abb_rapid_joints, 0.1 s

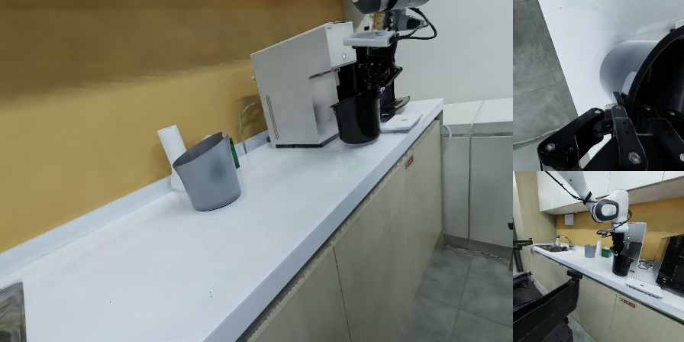R joints -46 9 10 -120 11 143 59, 517 -354 536, 24 -5 -97, 94 -24 25, 11. Camera 190 458 656, 72 -61 -31, -69 -68 -25
MoveAbsJ [-45.5,9.2,9.6,-120.4,10.7,143.0,59.4], vmax, fine, tool0;
g_MoveTo 11.4;

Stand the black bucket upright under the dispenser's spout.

MoveAbsJ [-45.3,11.0,9.4,-119.5,9.8,145.1,59.8], vmax, fine, tool0;
g_MoveTo 0.1;
